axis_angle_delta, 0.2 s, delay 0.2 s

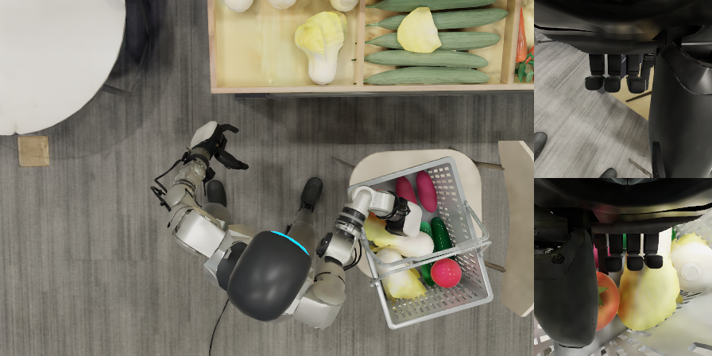R 237 -232 255, 16 30 -94, 21 -94 -26, 65, tips -60 66 184, -65 147 190, -53 90 120, -71 98 115, -89 105 108. L 154 192 154, 36 -70 -61, -59 -68 43, 107, tips -27 -42 191, -29 -165 198, -30 -90 129, -51 -94 125, -70 -101 123. Camera 232 105 1731, -7 -2 -100, 54 -84 -2

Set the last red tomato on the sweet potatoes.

right position: 1.0 0.1 2.9; rotation: -0.14 -0.97 0.19 9.3; gripper: 1.9; thumb: 0.0 0.0 0.0; index: 0.0 0.1 0.0
left rotation: 0.21 -0.63 0.74 0.1
